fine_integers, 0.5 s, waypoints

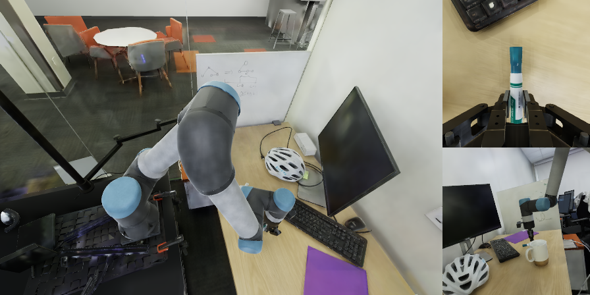R 530 -144 50, 0 0 -100, 20 -98 0, 17. Camera 199 -349 913, 24 63 -74, 95 -30 5
52953,-14415,5010,31237,3227,-19,1722

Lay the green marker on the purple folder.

59453,-26778,4291,30117,8846,16,2
